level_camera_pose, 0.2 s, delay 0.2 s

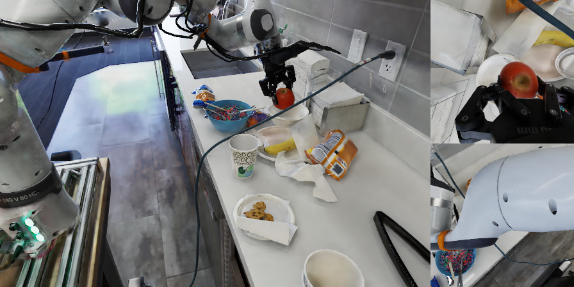R 228 443 917, 32 93 -16, -82 19 -54, 68. Camera 564, -2 56 83, 100 3 0
R557611479532593484418519446068

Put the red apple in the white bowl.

R560609483533594496440518422027
